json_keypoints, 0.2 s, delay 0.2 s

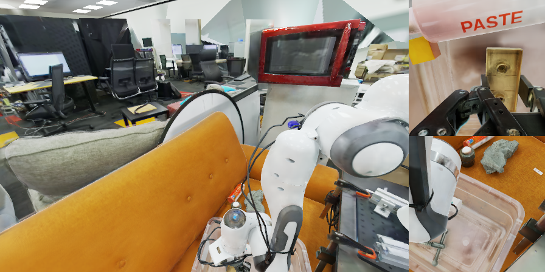R 454 284 21, -2 0 -100, -98 -22 2, 38. Camera 329 588 846, 54 -68 -49, -79 -61 -3
{"arm": {"points": [457.2, 284.4, 140.9, 482.9, 290.4, 20.2, 425.9, 277.7, 21.6]}}

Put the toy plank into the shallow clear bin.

{"arm": {"points": [459.8, 285.0, 141.1, 469.2, 286.1, 21.0, 449.6, 281.9, 21.2]}}
